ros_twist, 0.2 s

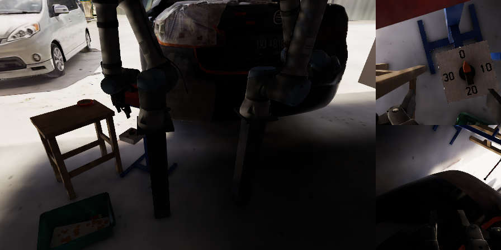R 174 -450 665, 55 59 -59, -11 75 65, 27. L 302 414 521, 19 -10 -98, -79 -61 -9, 84. Camera -888 276 1096, 85 -18 -49, -20 -98 0

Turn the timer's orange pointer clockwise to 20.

right_twist: {linear: {x: 0.000, y: 0.000, z: 0.000}, angular: {x: 0.00, y: 0.00, z: 0.00}}
right_gripper: {position: 0.026}
left_twist: {linear: {x: -0.054, y: -0.052, z: -0.138}, angular: {x: -0.22, y: 0.04, z: 0.50}}
left_gripper: {position: 0.084}
